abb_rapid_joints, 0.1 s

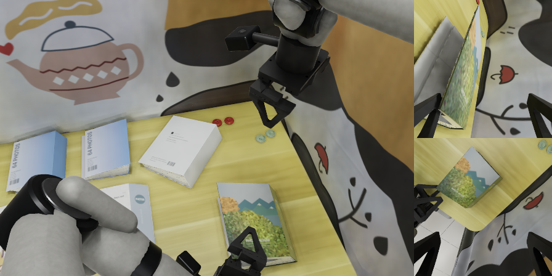R joints -117 36 -88 -82 69 82 -51, 404 -142 365, 0 3 -100, 67 -74 -3, 89. L joints -78 6 -122 -125 -119 -68 -92, 280 -59 116, 85 -45 -27, 14 -31 94, 89. Camera 31 66 791, 61 -13 -78, -21 -98 0
T_ROB_R: MoveAbsJ [-116.9,35.9,-87.6,-82.2,69.1,81.6,-50.9], vmax, fine, tool0;
T_ROB_R: g_MoveTo 89.0;
T_ROB_L: MoveAbsJ [-77.7,6.1,-121.6,-125.5,-118.8,-67.7,-92.0], vmax, fine, tool0;
T_ROB_L: g_MoveTo 88.6;

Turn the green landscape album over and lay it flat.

T_ROB_L: MoveAbsJ [-78.2,4.5,-121.5,-124.9,-119.2,-68.9,-92.3], vmax, fine, tool0;
T_ROB_L: g_MoveTo 89.7;
